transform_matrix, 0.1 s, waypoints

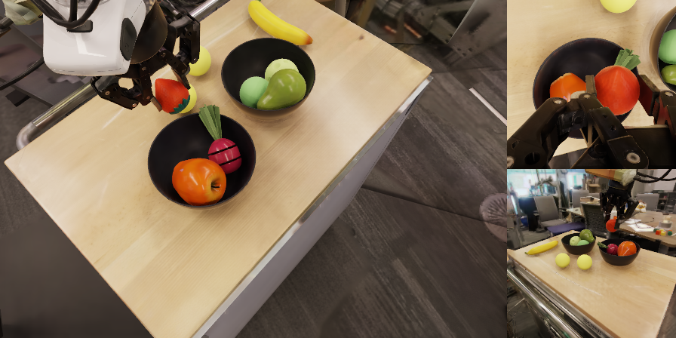R 599 -176 171, -3 17 -99, 15 97 16, 43. Camera 891 -336 557, -30 34 -89, 75 66 0
matrix: -0.988 0.155 -0.029 0.599 0.148 0.975 0.166 -0.176 0.054 0.160 -0.986 0.171; gripper: 0.043

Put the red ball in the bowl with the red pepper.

matrix: -0.990 0.144 -0.006 0.606 0.141 0.979 0.149 -0.182 0.027 0.146 -0.989 0.133; gripper: 0.002
